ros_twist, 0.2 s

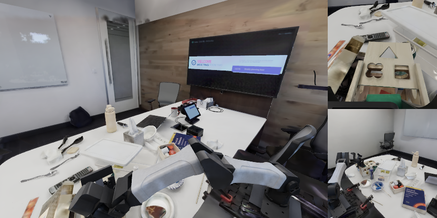R 485 423 136, 86 -13 -50, -16 -99 -2, 56. Camera 87 534 648, 62 -71 -34, -75 -66 3

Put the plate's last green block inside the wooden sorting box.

twist: {linear: {x: 0.004, y: -0.002, z: 0.000}, angular: {x: 0.00, y: 0.00, z: 0.00}}
gripper: {position: 0.016}
